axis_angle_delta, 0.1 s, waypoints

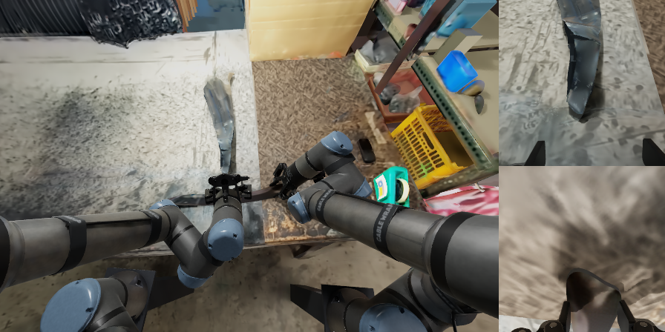R 382 -113 21, -16 48 -86, -95 -32 0, 46. L 367 54 90, 70 12 -71, 18 -98 0, 87. Camera 103 -35 761, 45 3 -89, 7 -100 0

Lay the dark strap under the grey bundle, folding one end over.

right position: 0.0 0.0 0.0; rotation: -0.01 0.05 1.00 0.6; gripper: 0.5
left position: 0.0 0.0 0.1; rotation: 0.04 -0.56 -0.83 0.2; gripper: 8.6
